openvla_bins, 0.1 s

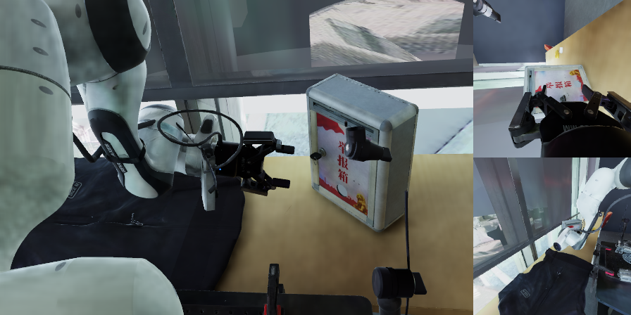R 116 22 913, 98 13 -12, -3 78 62, 88. Camera 739, -14 -79 -60

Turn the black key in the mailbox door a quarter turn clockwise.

130 129 130 127 130 125 255
